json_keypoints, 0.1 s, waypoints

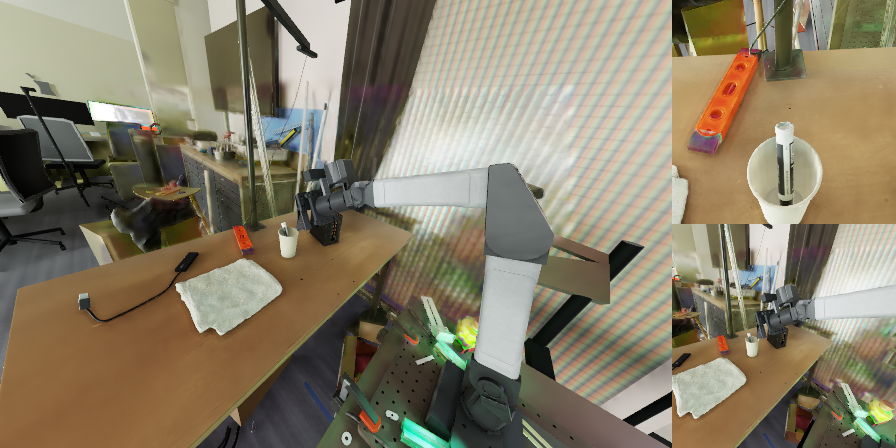R 534 -15 167, 86 -1 -50, -2 -100 -1, 74. Camera 139 353 438, 56 -71 -43, -75 -65 12
{"arm": {"points": [430.0, -13.9, 227.4, 534.4, 31.8, 167.2, 532.9, -62.2, 166.6]}}

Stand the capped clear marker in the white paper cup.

{"arm": {"points": [429.1, -10.7, 218.8, 532.3, 34.7, 156.6, 530.7, -58.9, 156.1]}}
